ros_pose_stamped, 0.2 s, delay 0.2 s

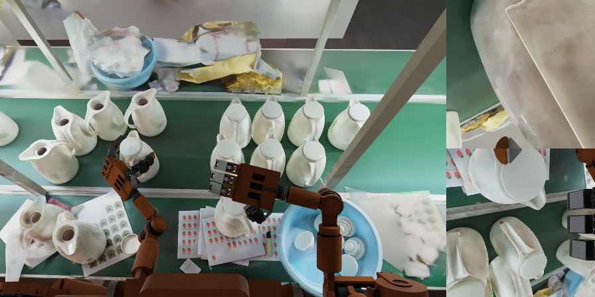R 366 -89 269, 17 -14 -97, -91 -41 -10, 89, tips -131 -40 141, -193 -140 128, -171 -171 124, -145 -197 111. L 595 304 139, 61 -67 -42, 41 72 -56, 102, tips -131 44 140, -198 163 116, -172 192 116, -143 216 106. Camera 27 -47 1271, 47 2 -88, 1 -100 -2
right_pose: {position: {x: 0.3664, y: -0.0893, z: 0.2694}, orientation: {x: 0.831, y: -0.545, z: 0.111, w: 0.012}}
right_gripper: {position: 0.0892}
right_thumb: {thumb_x: -0.1314, thumb_y: -0.0399, thumb_z: 0.1415}
right_index: {index_x: -0.1928, index_y: -0.1405, index_z: 0.1282}
right_middle: {middle_x: -0.1710, middle_y: -0.1714, middle_z: 0.1236}
right_ring: {ring_x: -0.1453, ring_y: -0.1973, ring_z: 0.1111}
left_pose: {position: {x: 0.5950, y: 0.3044, z: 0.1389}, orientation: {x: 0.074, y: 0.841, z: -0.366, w: 0.392}}
left_gripper: {position: 0.1024}
left_thumb: {thumb_x: -0.1309, thumb_y: 0.0436, thumb_z: 0.1403}
left_index: {index_x: -0.1983, index_y: 0.1633, index_z: 0.1164}
left_middle: {middle_x: -0.1719, middle_y: 0.1919, middle_z: 0.1164}
left_ring: {ring_x: -0.1433, ring_y: 0.2163, ring_z: 0.1061}

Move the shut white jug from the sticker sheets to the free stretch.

right_pose: {position: {x: 0.3664, y: -0.0895, z: 0.2697}, orientation: {x: 0.831, y: -0.545, z: 0.111, w: 0.012}}
right_gripper: {position: 0.0888}
right_thumb: {thumb_x: -0.1318, thumb_y: -0.0406, thumb_z: 0.1409}
right_index: {index_x: -0.1935, index_y: -0.1409, index_z: 0.1280}
right_middle: {middle_x: -0.1714, middle_y: -0.1717, middle_z: 0.1234}
right_ring: {ring_x: -0.1453, ring_y: -0.1972, ring_z: 0.1112}
left_pose: {position: {x: 0.5794, y: 0.2941, z: 0.1538}, orientation: {x: 0.075, y: 0.842, z: -0.363, w: 0.392}}
left_gripper: {position: 0.1139}
left_thumb: {thumb_x: -0.1308, thumb_y: 0.0426, thumb_z: 0.1408}
left_index: {index_x: -0.2070, index_y: 0.1704, index_z: 0.1121}
left_middle: {middle_x: -0.1823, middle_y: 0.2009, middle_z: 0.1103}
left_ring: {ring_x: -0.1520, ring_y: 0.2242, ring_z: 0.1001}
